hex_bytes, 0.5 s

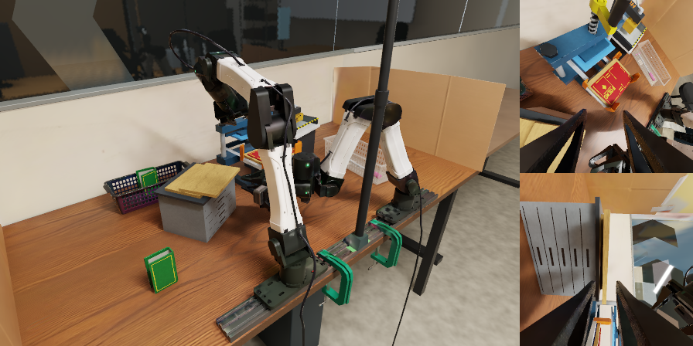R -47 482 842, -97 3 22, -3 -100 0, 28. L -59 338 989, 33 73 59, 93 -36 -8, 50. Camera 646, 0 47 88, 100 1 0

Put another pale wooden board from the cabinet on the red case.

7FD804802800800800B2E8048028057FD7FA7DE74D
